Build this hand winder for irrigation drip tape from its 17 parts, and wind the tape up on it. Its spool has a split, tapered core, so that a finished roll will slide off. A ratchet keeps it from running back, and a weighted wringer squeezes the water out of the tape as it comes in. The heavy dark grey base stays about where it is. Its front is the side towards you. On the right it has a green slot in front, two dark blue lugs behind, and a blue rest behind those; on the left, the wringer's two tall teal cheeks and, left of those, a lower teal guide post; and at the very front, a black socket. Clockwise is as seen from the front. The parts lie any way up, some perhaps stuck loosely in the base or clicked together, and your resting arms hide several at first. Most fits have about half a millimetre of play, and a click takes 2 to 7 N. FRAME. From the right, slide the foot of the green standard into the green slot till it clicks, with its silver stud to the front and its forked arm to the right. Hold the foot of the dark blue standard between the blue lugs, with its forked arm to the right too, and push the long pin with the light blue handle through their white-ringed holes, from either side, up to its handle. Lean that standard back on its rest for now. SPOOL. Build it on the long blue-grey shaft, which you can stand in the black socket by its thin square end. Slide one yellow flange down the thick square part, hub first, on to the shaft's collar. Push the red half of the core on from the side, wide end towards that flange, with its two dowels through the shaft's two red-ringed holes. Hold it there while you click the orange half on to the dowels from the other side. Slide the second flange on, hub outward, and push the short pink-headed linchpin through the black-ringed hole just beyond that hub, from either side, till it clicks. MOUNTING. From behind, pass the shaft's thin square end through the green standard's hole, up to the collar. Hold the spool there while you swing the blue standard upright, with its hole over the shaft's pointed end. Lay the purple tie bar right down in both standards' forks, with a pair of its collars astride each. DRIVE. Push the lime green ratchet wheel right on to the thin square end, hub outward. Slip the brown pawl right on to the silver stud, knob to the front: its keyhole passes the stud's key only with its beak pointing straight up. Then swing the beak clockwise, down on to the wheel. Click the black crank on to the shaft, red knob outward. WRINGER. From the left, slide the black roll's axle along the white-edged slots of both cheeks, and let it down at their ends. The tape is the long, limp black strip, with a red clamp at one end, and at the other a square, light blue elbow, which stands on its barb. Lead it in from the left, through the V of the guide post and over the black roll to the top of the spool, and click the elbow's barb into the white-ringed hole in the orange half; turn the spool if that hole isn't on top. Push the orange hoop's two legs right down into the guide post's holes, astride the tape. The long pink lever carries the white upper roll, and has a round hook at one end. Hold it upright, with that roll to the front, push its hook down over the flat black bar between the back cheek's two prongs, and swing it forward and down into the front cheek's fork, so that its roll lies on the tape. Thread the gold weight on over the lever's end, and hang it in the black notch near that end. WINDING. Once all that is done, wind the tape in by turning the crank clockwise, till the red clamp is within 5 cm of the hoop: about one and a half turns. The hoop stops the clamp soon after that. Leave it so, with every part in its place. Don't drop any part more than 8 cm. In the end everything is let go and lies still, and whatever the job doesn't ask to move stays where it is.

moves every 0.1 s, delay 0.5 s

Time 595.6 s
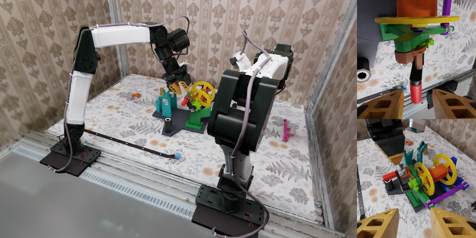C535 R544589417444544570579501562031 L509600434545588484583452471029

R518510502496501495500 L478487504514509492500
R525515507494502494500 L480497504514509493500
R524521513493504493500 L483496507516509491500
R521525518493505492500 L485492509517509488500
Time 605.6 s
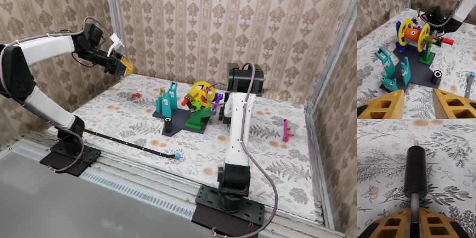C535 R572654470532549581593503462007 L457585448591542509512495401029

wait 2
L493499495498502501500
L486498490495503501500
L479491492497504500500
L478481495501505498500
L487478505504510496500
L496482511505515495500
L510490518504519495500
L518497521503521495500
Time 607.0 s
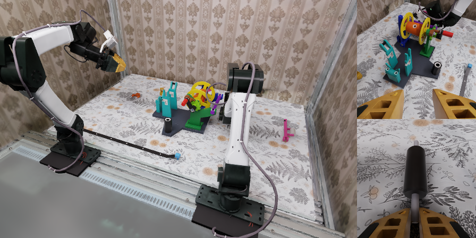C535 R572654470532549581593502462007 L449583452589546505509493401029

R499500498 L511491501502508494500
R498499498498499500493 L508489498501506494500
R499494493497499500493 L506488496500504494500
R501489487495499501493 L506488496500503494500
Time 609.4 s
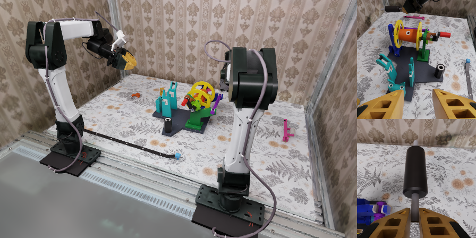C535 R566613462532558575593498462007 L456586462590541484485496401029

R471453499507505500493
R469457499506505500493
R478467499506505500493
R476473501506506500493
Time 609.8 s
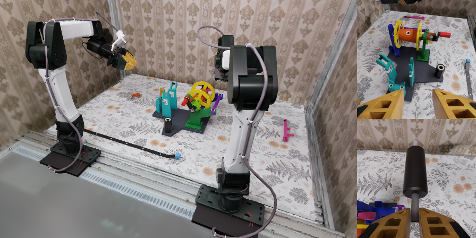C535 R559599463532557576593498463007 L456586462590541484485496401029

R472483502505506500493
R462483504505505500493
R471485505505504501493
R472487505505505501493
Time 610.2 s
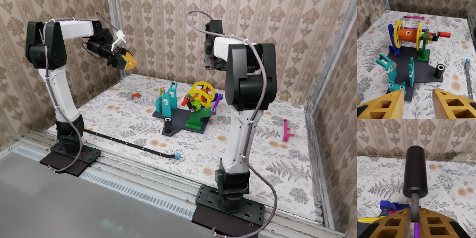C535 R548587463531554578593498464007 L456586462590541484485496401029

R471490504505506501493
R461490505506506501493
R468492505506505501493
R471493505506505501493
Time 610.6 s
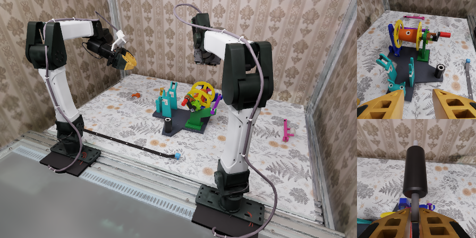C535 R537583463531554578593498464007 L456586462590541484485496401029

R471493505506506501493
R461492506507506502493
R467493505507504502493
R469498505507505502493
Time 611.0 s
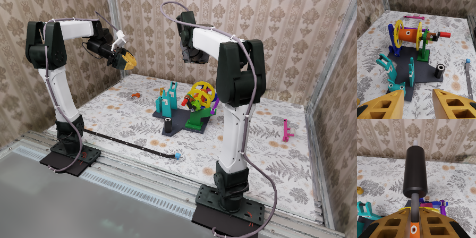C535 R526582463531553579594498465007 L456586462590541484485496401029

R471502506507506502493
R462504508508506503493
R466503506507504503493
R469509505507504503493
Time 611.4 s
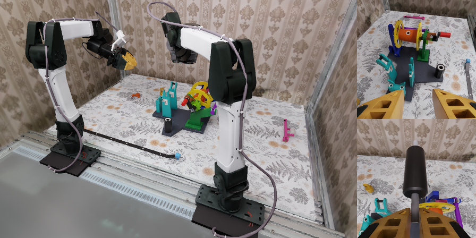C535 R515582464531553579594498465007 L456586462590541484485496401029

R473512505507505503493
R468516506508505503493
R472512507508504503493
R472515507509504504493
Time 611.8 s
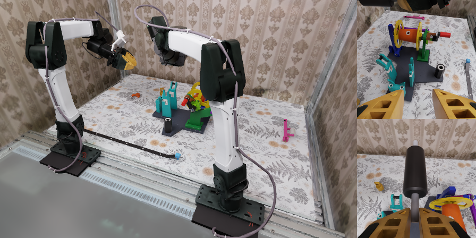C535 R504585465530552580594499465007 L456586462590541484485496401029

R475517508509505504493
R472524508509505504493
R477523506508504503493
R478528505507504503493
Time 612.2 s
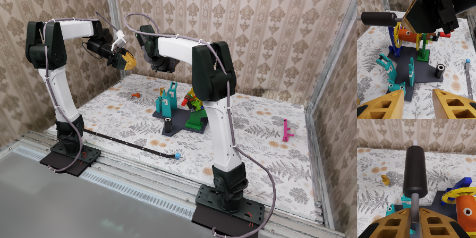C535 R495592465530553579594498465007 L456586462590541484485496401029

R479530505507504503493
R477534506507504503493
R480529504507504502493
R484529502506503502493
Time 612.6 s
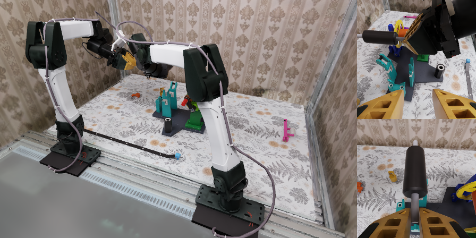C535 R488598466530552580594500465007 L456586462590541484485496401029

R489524501507503502493
R492523501507503502493
R492521502506503502493
R493519501506503502493
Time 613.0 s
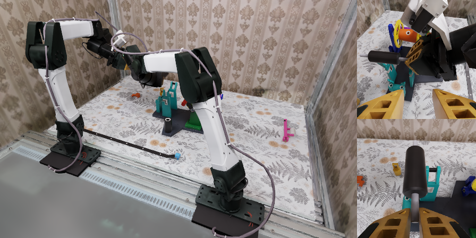C535 R483608466530552580594501465007 L456586462590541484485496401029

R495515501506503502493
R497513500506503501493
R497511500506503501493
R497509500506503501493
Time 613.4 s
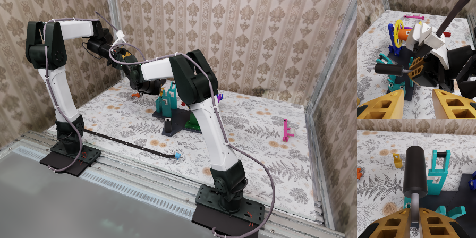C535 R481616465529552580594500466007 L456586462590541484485496401029

R498509500505503501493
R498509499505503500493
R499510499504503500493
R499508499504503500493
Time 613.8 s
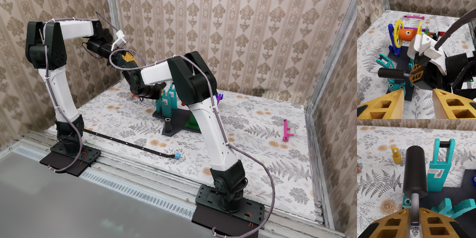C535 R481621465529552580594500466007 L456586462590541484485496401029

R498506500505503500493
R498505500505503500493
R498505500505503500493
R497504500505503500493
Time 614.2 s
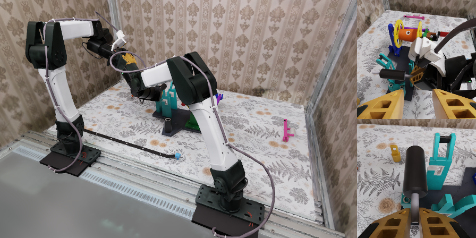C535 R481623465529552580594500466007 L456586462590541484485496401029

R497504501505503500493
R497503501504503501493
R498502500503502501493
hold
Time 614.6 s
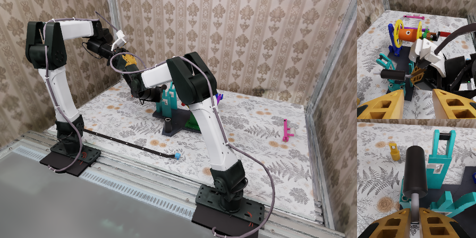C535 R481624464530553580594499466007 L456586462590541484485496401030

hold
hold
hold
hold
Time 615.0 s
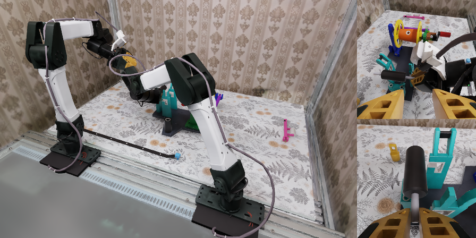C535 R481625464531550581593500464007 L456586462590541484485496401030

hold
R500500500501500501493
hold
R502502499
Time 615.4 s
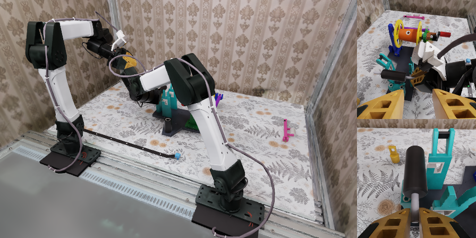C535 R481625465532549581593502463007 L456586462590541484485496401030

R502503499
R503504499
R503503500
R503502500
R503502500
R504504499501500502493
R504506499
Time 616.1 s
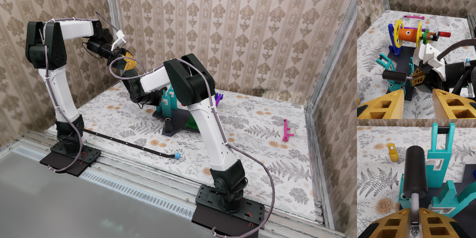C535 R481627464532549581593501463007 L456586462590541484485496401030

R504507498
R500500500500500500493
hold
hold
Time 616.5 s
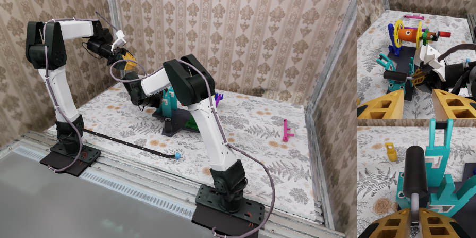C535 R482628464533547582592502462007 L456586462590541484485496401030

hold
R501501498498499501493
R503502497497499501493
R504505497496499501493
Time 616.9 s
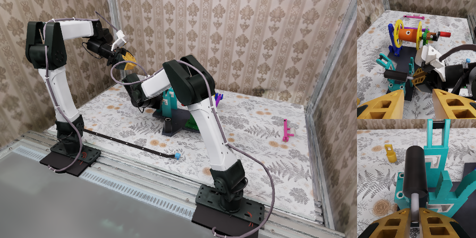C535 R482629464533546583592504461007 L456586462590541484485496401030

R505508496496499501493
R506510496495499500493
R506510496495499500493
R506510496495499500493
R506510496495499500493
R506510496495499500493
R504510495495498500493
R500500500500500500493
R500500500
R499498502
R499495503
R499494504
R499493504
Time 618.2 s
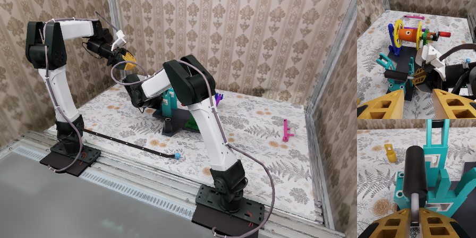C535 R483629463533546582592504461007 L456586462590541484485496401030

R499493504
R499490504503501501493
R500487504504500502493
R500486504504500502493
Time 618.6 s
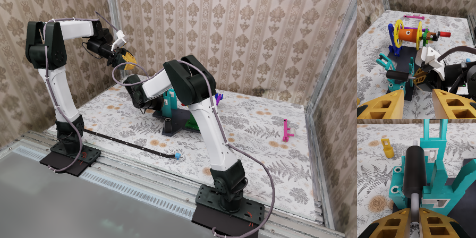C535 R483631463532548581592503461007 L456586462590541484485496401030

R500487504504500503493
R500487503504500503493
R501490502503500502493
R502492501503500501493
R502493501
R501491502
R500489502503500501493
R500489502
R500489502
R500489502
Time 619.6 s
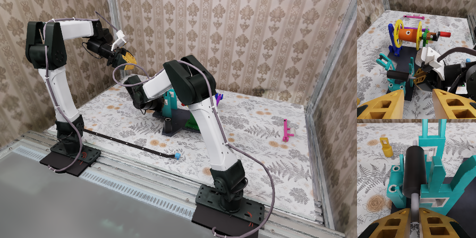C535 R484632463533548581592503461007 L456586462590541484485496401030

R500488502
R500489502
R500489502
R500489502
R500489502
R500490502
R500493502
R500496502
R501499501
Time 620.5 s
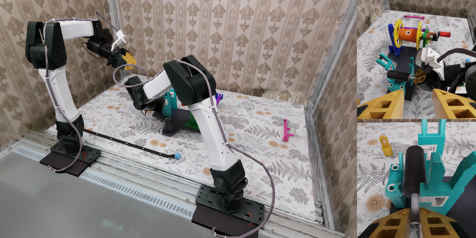C535 R484632463532548581592503461007 L456586462590541484485496401030

hold
hold
R499497501501500501493
R498494502
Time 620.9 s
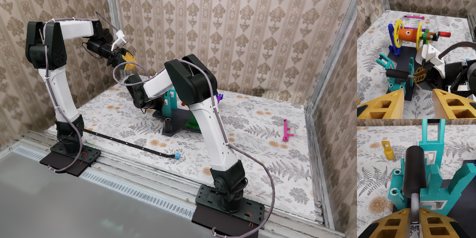C535 R484630463532547582592504462007 L456586462590541484485496401030

R497492503503500502493
R497493502503499501493
R497493502503498501493
R497496501502498500493
R497499500
R498502499501499500493
R498501499
R498501499
R498501499
R498501499
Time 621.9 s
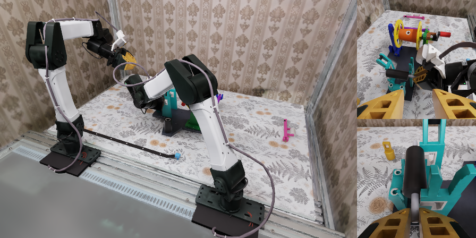C535 R484630463531546583593504463007 L456586462590541484485496401030

R498501499
hold
R499501499498500500493
R499502499497500500493
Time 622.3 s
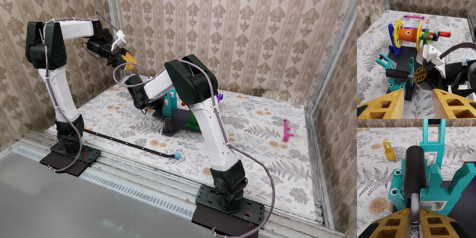C535 R484630463531546583593504463007 L456586462590541484485496401030

R499502499496500500493
R499502500496500500493
R498501500496501501493
R498502500496501502493
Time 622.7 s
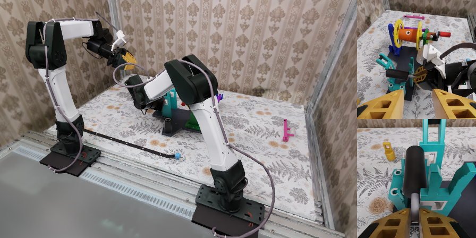C535 R484630463531546583593504463007 L456586462590541484485496401030

R498502500496501502493
R498504501496501502493
R498502500498500502493
R498501501
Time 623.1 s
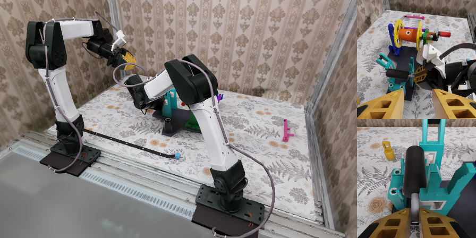C535 R484630463532546583593503463007 L456586462590541484485496401030

R499503500
R500503500
R501502500
R502502500
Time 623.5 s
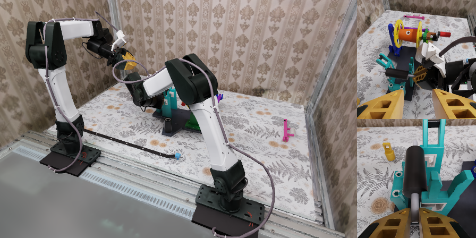C535 R483628463532548582592505462007 L456586462590541484485496401030

R502502500
R503505499
R504508498498500499493
R505508498
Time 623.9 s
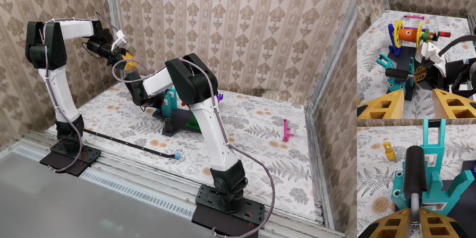C535 R483628463531549582592505462007 L456586462590541484485496401030

R505508498
R505508498
R505508498
R505508498
R505508498
R504507498
R502503499
R501502499
R501502499
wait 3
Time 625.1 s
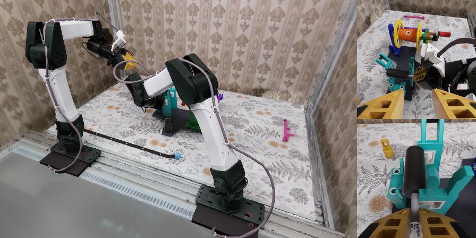C535 R484630462531550581592504462007 L456586462590541484485496401030

hold
hold
hold
R501496500501500500493
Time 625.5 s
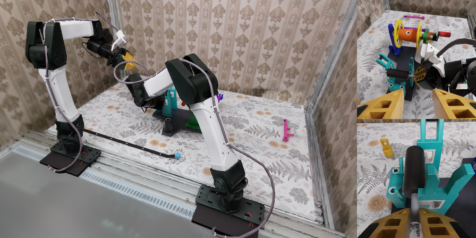C535 R484630462532550581592504462007 L456586462590541484485496401030

R502493500502500501493
R502492500
R504492500
R504492500
R506492500
R507492499
R500500500500500500493
hold
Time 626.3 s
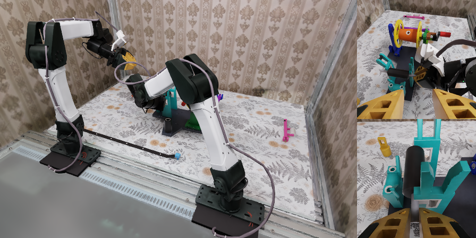C535 R485631462532550580592503461007 L456586462590541484485496401030

hold
hold
R501496500501500500493
R502494500
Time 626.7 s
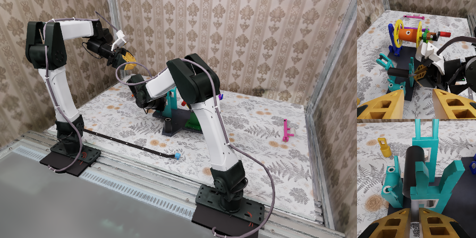C535 R486631462531550581592505462007 L456586462590541484485496401030

R503492500502500501493
R504492499
R505492499
R507492498
R508492498
R510492497
R511493497
R512495496500501498493
R513498495500502497493
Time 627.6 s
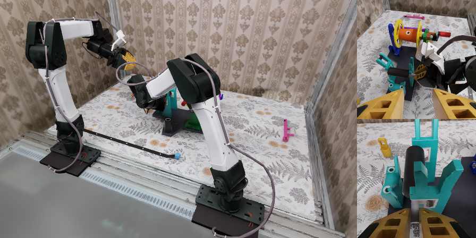C535 R486631462530550581592506462007 L456586462590541484485496401030

R514500495499502497493
R514500495499502497493
R511500496499502497493
R507500497
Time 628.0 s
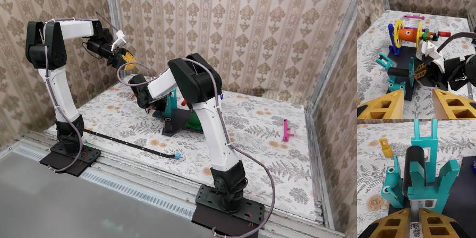C535 R486631462528550582593508463007 L456586462590541484485496401030

R506499498
R505499498
R505499498
R504499498
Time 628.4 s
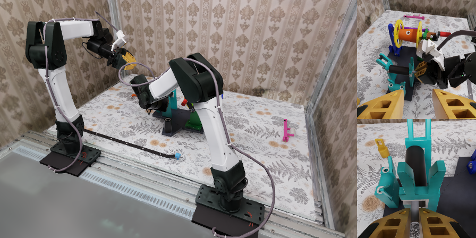C535 R488631461530550581592506462007 L456586462590541484485496401030

R503499499
R501498500
R501498500
R501498500
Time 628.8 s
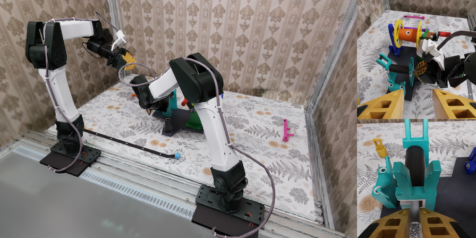C535 R489631461531549581592505462007 L456586462590541484485496401030

R501498500
R500498500
R500498500
R501498500
hold
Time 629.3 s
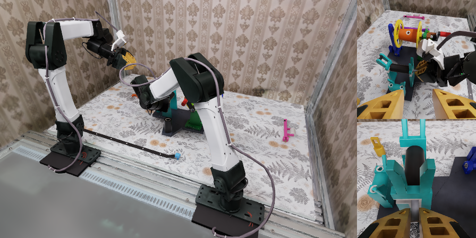C535 R490631460532550581592504462007 L456586462590541484485496401030

hold
R500500501
R499502502501500500493
R499504502
R499505502
R499507502
R499508502
R499509502
R499511501
R499510501
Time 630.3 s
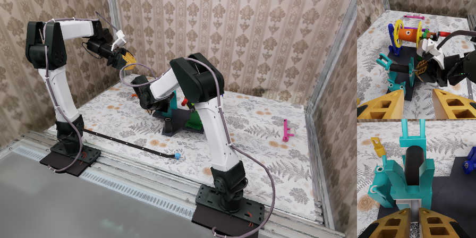C535 R490632460531550581592505462007 L456586462590541484485496401030

R499510501
R499510501
R499509501
R499509501
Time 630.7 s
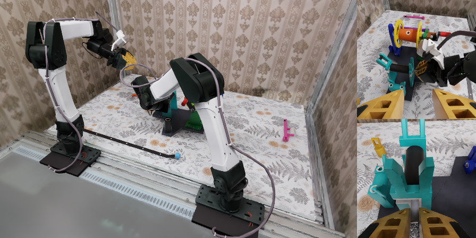C535 R490632460531549581592505462007 L456586462590541484485496401030

R499509501
R499509501
R499509501
R499509501
R499508501
R499508501
R499506500
R499503500
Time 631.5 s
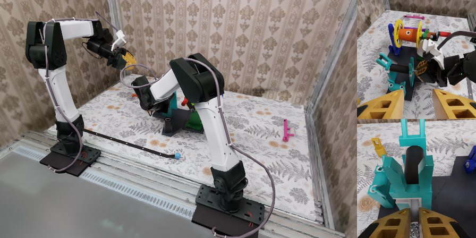C535 R490632460531549582592506462007 L456586462590541484485496401030

hold
hold
hold
R499500500500500500515
